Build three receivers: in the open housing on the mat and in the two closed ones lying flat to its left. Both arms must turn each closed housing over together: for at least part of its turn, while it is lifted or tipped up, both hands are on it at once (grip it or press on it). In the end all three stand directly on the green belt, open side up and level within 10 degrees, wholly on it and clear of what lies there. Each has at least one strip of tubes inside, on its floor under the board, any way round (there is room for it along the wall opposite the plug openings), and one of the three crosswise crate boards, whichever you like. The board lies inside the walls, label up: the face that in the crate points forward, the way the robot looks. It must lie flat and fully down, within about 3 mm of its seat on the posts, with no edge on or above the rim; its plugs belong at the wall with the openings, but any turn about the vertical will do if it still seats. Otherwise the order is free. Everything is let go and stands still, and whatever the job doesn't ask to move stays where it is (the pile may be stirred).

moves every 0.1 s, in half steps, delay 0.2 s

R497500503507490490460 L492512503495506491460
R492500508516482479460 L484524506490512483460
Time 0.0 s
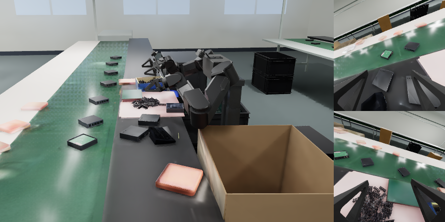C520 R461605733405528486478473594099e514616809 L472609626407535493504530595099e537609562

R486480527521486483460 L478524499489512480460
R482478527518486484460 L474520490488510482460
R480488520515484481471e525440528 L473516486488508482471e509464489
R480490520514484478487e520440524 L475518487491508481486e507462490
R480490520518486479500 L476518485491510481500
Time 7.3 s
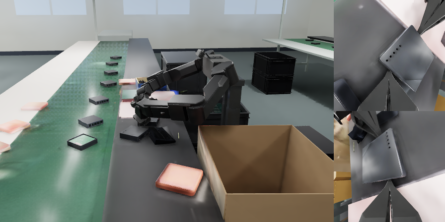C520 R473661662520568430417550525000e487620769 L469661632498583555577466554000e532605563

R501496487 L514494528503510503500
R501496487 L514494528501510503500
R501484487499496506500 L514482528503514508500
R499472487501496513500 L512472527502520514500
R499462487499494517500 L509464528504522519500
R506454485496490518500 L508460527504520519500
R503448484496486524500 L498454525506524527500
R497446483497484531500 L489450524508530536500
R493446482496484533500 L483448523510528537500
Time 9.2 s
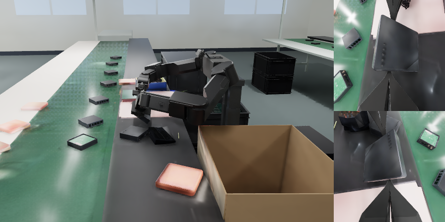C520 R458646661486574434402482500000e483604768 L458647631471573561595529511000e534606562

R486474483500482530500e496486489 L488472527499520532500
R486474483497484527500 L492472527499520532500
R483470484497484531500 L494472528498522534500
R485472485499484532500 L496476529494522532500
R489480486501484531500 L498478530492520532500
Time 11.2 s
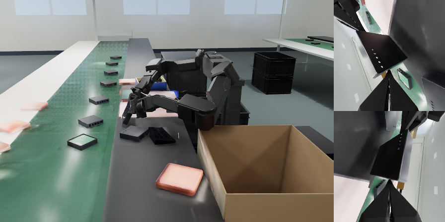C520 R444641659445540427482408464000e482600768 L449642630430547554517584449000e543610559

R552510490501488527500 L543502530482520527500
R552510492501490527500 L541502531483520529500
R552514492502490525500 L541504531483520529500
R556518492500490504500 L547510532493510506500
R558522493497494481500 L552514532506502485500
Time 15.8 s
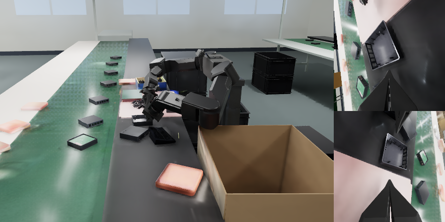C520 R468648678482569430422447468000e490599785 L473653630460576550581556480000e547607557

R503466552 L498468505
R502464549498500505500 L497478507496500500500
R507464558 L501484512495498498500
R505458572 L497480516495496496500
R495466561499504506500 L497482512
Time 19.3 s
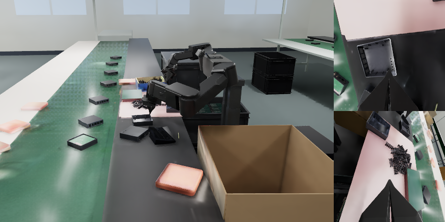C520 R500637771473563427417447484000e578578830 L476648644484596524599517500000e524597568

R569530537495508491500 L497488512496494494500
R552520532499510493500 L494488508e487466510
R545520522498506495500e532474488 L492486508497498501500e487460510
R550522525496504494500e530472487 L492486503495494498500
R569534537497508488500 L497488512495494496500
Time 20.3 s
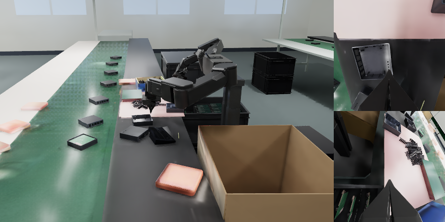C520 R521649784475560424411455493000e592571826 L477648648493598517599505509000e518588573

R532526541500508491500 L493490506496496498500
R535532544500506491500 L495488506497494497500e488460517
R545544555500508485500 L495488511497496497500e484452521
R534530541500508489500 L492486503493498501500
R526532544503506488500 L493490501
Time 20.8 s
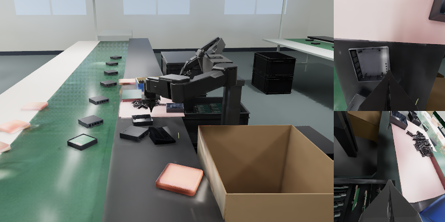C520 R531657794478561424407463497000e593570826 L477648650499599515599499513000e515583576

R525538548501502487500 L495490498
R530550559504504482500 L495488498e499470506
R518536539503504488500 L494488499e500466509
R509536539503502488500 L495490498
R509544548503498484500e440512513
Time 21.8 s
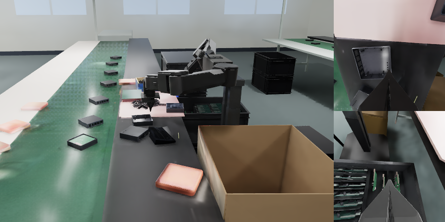C520 R538675814493568427401485497000e573575830 L476647651498599515599500514000e514577579

R501542533505498489500
R501542531504502491500
R500550530503502493500e429536497
R502562534505500489500e417550494
R495542517501498494500
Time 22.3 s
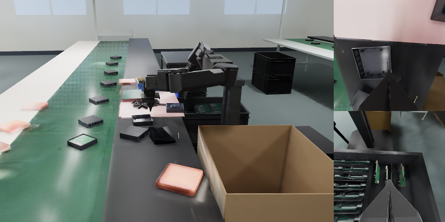C520 R540688824501570429400496494000e560583830 L476647650498599514599500514000e514574580

R480528515
R480526515 Le500486504
R492528514503504499500 Le500486504
R496528505
R494520504
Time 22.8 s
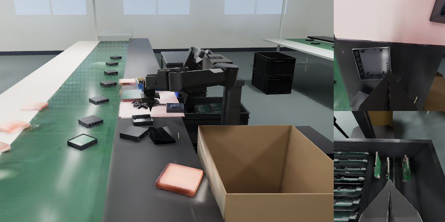C520 R539698827505571429400499493000e549591829 L476646650498599514599500514000e514573580

R497516507
R498514505
R498514505
R497514503501502498500
R497512503
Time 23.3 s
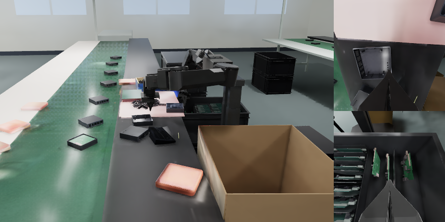C520 R538702827505571429400500493000e545596828 L476646650498599514599500514000e514573580

R495506502
hold
hold
hold
hold
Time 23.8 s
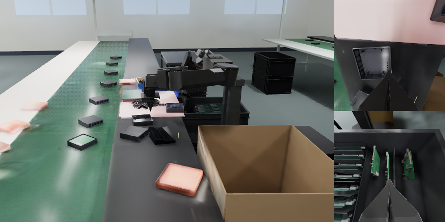C520 R538703828505571430400501493000e544598828 L476646650498599514599500514000e514573580

hold
hold
R506518496499504502528 L504520502500496500526
R511534494499508502528 L507538503500492500526
R518536495500504496522 L513540501499494497520
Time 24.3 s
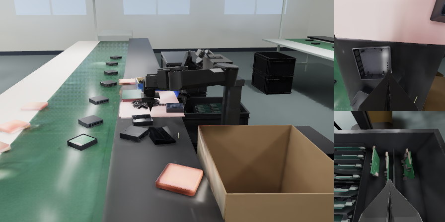C520 R537704828501571429400498496006e543599827 L475647650497599514599501516005e513573580

R508530492 L522544505
R497522497 L515538505
R502522495 L512536503
R502516495e506512501 L512528503
R500512496e508510501 L510524502
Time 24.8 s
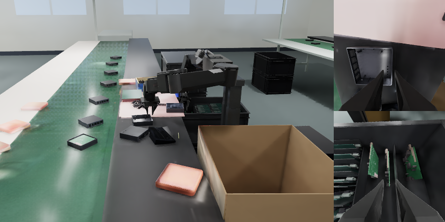C520 R539711826501570429400500498027e541605826 L476654650497599514598501520025e512576580

R493510497 L507522503
R489512495 L508526501
R487516490 L508528501
R491514490 L506526501
R489508495 L505520502
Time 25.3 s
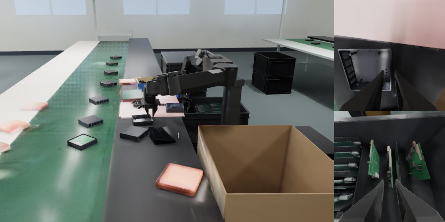C520 R541714825503571429400502498027e541608826 L476657651497599514598500519025e512578581

R490502498 L504514502
R489500500 L503510499
R490500498 L503510499
R490500498 L503510499
R490500498 L503508499
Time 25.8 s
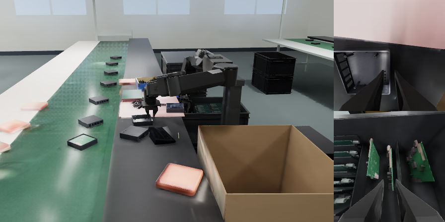C520 R541715825503571429400502497027e541609825 L477659651497599514598500518025e511579581

R492500499 L500504500
R495500498
hold
hold
hold
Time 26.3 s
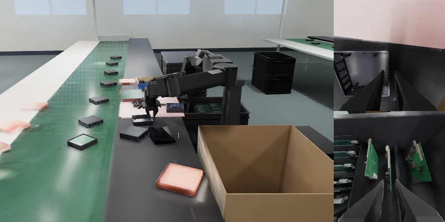C520 R540715825502571429400500498027e541609825 L477660651498599514598499518025e511580581

hold
R498500499500502500473 L500500500500498500475
R498500499500502500473 L500500500500498500475
R501500498500500500486 L502500501500500500488
hold
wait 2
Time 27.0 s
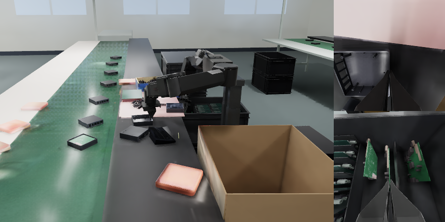C520 R539715825501571429400500499002e541607826 L477660651497599514598500519002e511580581

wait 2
R502470501 L497486503500490500498
R502440501 L491472505500478500498
R498438499 L495470506502484501498
R494434504 L495476511503482503498
R500432496 L488480512501472503498
R492440488494500504499 L493484510502482501498
R494436499 L494486515502484501498
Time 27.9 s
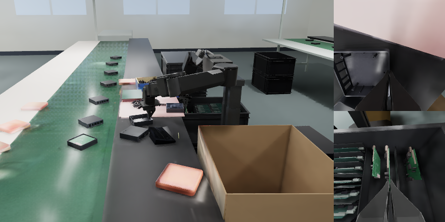C520 R540703824503571430400502498002e546596828 L474658651495599512591500541002e511580581

R501430498 L492488514502474501498
R494438495 L495488515502482501498
R497436497499502506499 L499490517503484499498
R503432488497502503499 L495492515503476499498
R496432485495502506499 L498494514502480501498
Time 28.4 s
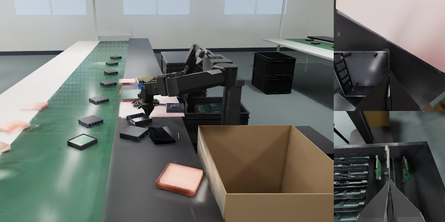C520 R540690825502572430400501499002e555584830 L471656652491599511581501559002e509580583

R497462497 L501496518503478499498
R501488494 L499496517503472497498
R498496495 L494496519503468499498
R498496495 L491496520503468499498
R499496497 L493496521503470499498
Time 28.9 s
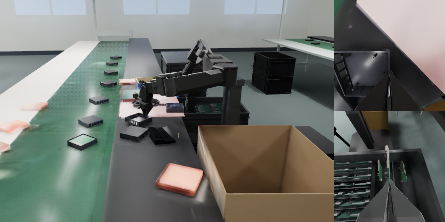C520 R540682824499571429400499501002e560577830 L467656653488599508561501579002e507581586

R499496497 L491496520503468499498
R499498497 L490496517503466499498
L486496516502466501498
L486496516500466500498
L483496514501464498498e482526525
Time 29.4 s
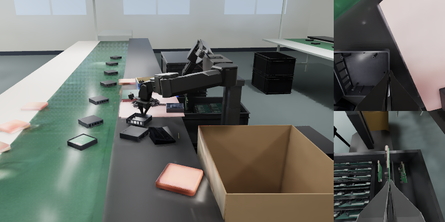C520 R540681824499570429400499500002e560577830 L465656656486599504533501594002e503584591

L478496514503464499498e482530525
L476500514504462502498
L483504510502472501498
L490508509503486499498
L494512504501490498498
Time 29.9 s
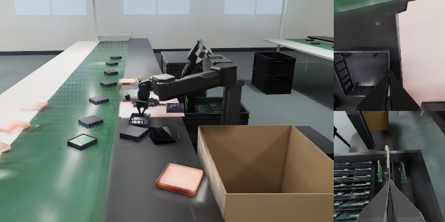C520 R540681824499570429400499500002e560577830 L461656658485599500505501600002e499589596

L493514501501488498498
L491512505503488499498
L494508504503492499498
L496502500
hold
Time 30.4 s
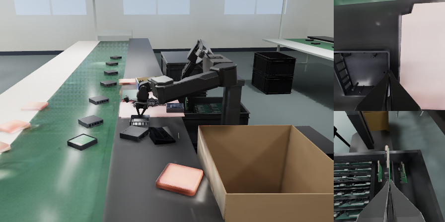C520 R540681824499570429400499500002e560577830 L460660659485599499496500600002e498593599

hold
hold
hold
hold
hold
hold
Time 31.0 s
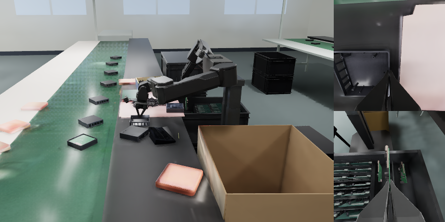C520 R540681824499570429400499500002e560577830 L460659659486599500495500600002e498594599

L500498500500500500530
L500498500500500500530
L500498500500500500523
L500498500500500500505
hold
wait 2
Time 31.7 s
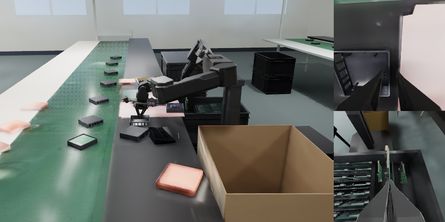C520 R540681824499570429400499500002e562575829 L460660659486599500495500600031e498592599

R502474486497504507499 L500468500
R506448472494508513499 L500438500
R510428463493514516499 L496424524499514506500
R509428465492516518499 L501434547499528506500
R505434454489514519499 L515472570499540502500
R509440449489514519499 L517494571498542504500
R513440451489514519499 L516504566499540502500
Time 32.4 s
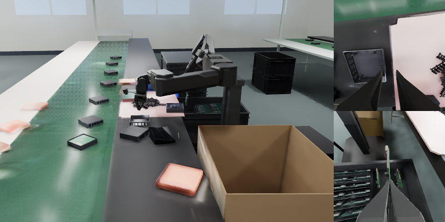C520 R541668815484565426402485509002e572565827 L459647667485599503508499600031e496584603

R517438453488514517499 L513502565498540504500
R510440452490514517499 L508500565498538505500
R506442452490514517499 L506500566498538505500
R502442451489514519499 L502498564498538504500
R498444451489514519499 L499498561498536504500
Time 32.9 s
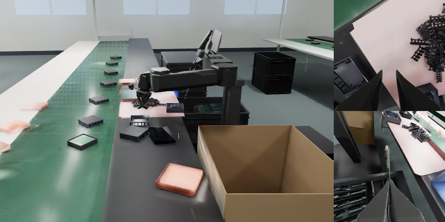C520 R542653805466555424407470520002e585556822 L464649686487599509543498590031e493583612

R492450453490512517499 L496498553498532505500
R489460460493510516499 L496500544498526505500
R490468467494508515499 L494500534498520505500
R496480481495506506499 L493498516498510505500
R495484487496506505499 L492498512498508504500
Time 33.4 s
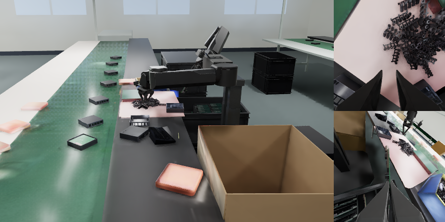C520 R540642794452543423414457529002e595551817 L466649700489599513567498574031e490582622

R492484488498506505499 L494498513498512504500
R492482488497506507499 L493498516498512505500e499480522
R492484488497506507499 L494498513498510504500e500480520
R491486491498506505499 L494496508497508503500
R495486491498506505499 L494498508498506504500
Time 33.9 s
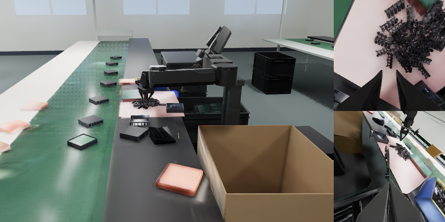C520 R539639791449540424417454531002e598550816 L466649704489598514574499567031e489581626

R495486491498506505499 L497500512497508503500
R494488493498506505499 L497498512498508504500
R497494497 L492498503
Re496494498 L491498496
Re495494498 L490498493
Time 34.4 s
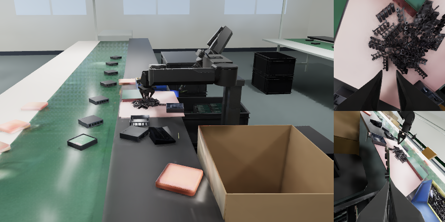C520 R537637789446536424420451533002e600550815 L467649708490598515577498563031e489580628

L490498493
L492498494
L492498494
L494498495
L495498496
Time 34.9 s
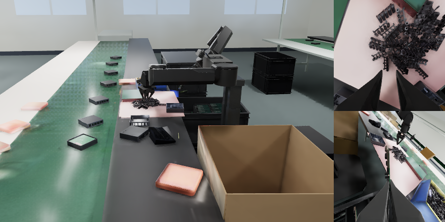C520 R537637789445536425420450535002e600550815 L467649707489598514577499563031e489580629

L497498497
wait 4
L499506497
L501510494
L501516492
L502516490
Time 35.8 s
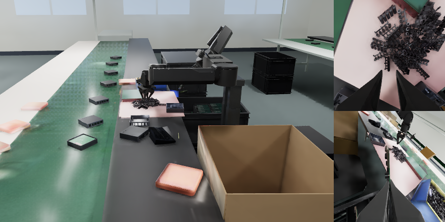C520 R537637789445536425420451535002e600550815 L466649707488598514578501563031e489580628

L503518488
L505522489
L507526490500502496500
L509526491501502494500
L507526490
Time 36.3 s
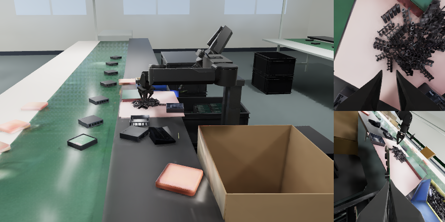C520 R537637789445536425420451535002e600550815 L465651706487598514578502562031e489580628

L505526489
L504528491
L506526492
L505526494
L504526495
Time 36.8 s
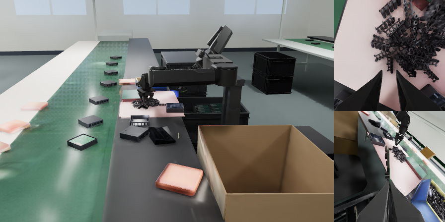C520 R537637789445536425420451535002e600550815 L465654705488598514578501562031e489582627

L504530495
L504528495
L504526495
L503526497
L503528497
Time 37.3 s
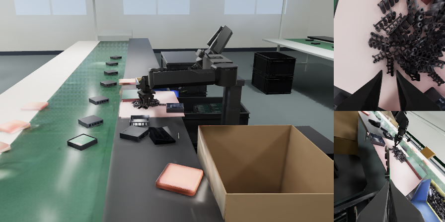C520 R537637789445536425420451535002e600550815 L465657704488598514578501562031e489584627

L505528498
L505522498
L507516499
L506512501
L506512501
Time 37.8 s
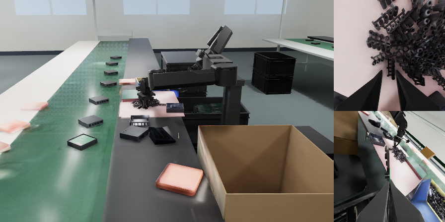C520 R537637789445536425420451535002e600550815 L465660704488598514578501562031e489586627

L506512501
L506512501
L504510500
L501504498
hold
hold
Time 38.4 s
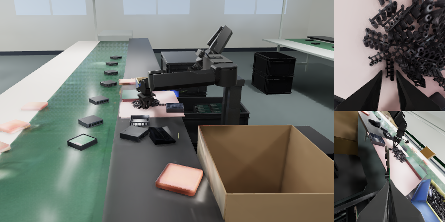C520 R537637789445536425420451535002e600550815 L466661704489598514578500562031e489587627

L500502500500500500469
L500500500500500500469
L500500500500500500482
L503510493496500498494
L503504499
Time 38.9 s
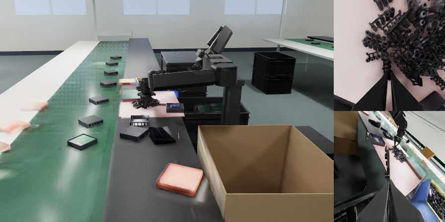C520 R537637789445536425420451535002e600550815 L466661704489598515578500562002e489587627

hold
hold
hold
hold
hold
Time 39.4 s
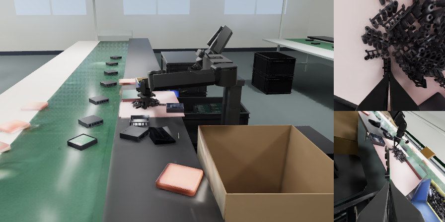C520 R537637789445536425420451535002e600550815 L465661704489598514578500562001e489587627

L503474499
L501448498500500500495
R483490475499496508499 L500434496502496501495
R466482452496492518499 L496432489503494503500
R455474434493486525499 L501434487503494503495
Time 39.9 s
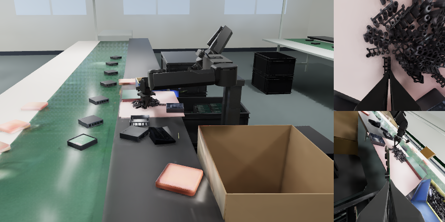C520 R537637789444537426421450535002e600551816 L465657703490599512577500564006e489585626

R450472430492486527499 L502450477503488503495
R449472427492484527499 L503466469503482503495
R453472429494484528499 L504476460501480503495
R468480453496488518499 L504478480503492503495
R471482452497488516499 L505478483504492502495
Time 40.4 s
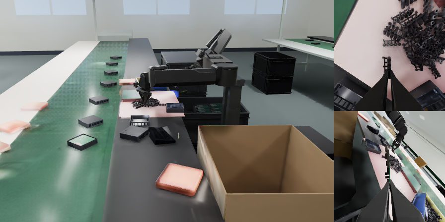C520 R526631775443522421430436533002e599556819 L464651694488599509565501576006e491580620

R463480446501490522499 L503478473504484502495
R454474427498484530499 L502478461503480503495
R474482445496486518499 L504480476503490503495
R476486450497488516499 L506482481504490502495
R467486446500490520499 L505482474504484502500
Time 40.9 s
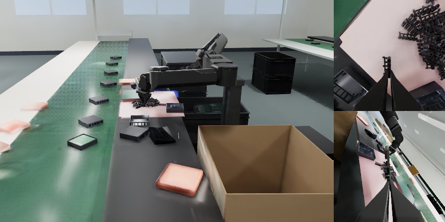C520 R518627763446512416438427529002e593564824 L464651686486599508554501584000e492580614

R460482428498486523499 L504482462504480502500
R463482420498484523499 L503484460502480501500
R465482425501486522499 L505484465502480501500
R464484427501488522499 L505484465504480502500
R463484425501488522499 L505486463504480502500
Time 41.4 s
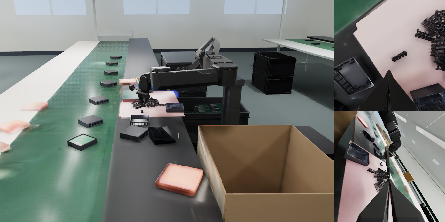C520 R509625750448505415450418525002e579573828 L463649677484599504536502593000e494580608

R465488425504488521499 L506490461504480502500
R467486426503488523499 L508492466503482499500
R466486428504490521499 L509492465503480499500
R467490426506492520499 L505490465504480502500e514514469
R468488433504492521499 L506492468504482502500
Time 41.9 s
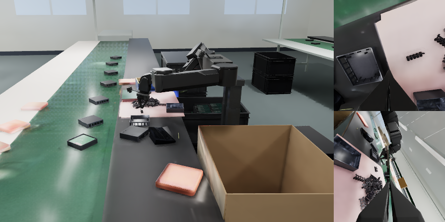C520 R499623734452501412462410520002e560582830 L462648666483598501516502599000e497582602

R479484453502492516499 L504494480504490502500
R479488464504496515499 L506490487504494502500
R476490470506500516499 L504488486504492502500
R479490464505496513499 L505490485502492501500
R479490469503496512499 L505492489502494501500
